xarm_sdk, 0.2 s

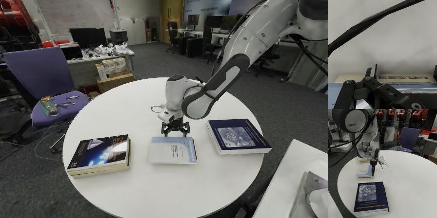R 565 125 7, -6 3 -100, -67 -75 2, 87. Camera 228 464 562, 63 -50 -60, -64 -77 -3
arm.set_servo_cartesian([564.8, 124.7, 7.3, 179.0, 3.7, -41.8])
arm.set_gripper_position(848)

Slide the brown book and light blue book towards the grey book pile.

arm.set_servo_cartesian([547.6, 145.3, 8.7, 179.3, 4.1, -43.6])
arm.set_gripper_position(850)
